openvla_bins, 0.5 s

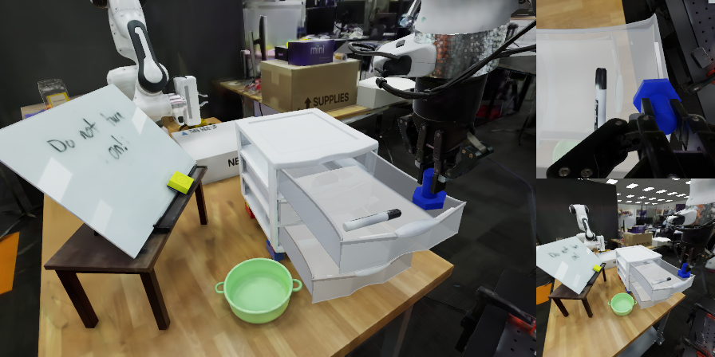R 248 2 457, 18 79 59, 37 50 -78, 23. Camera 594, -4 -87 -49

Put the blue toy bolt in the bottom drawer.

131 188 111 125 138 115 0
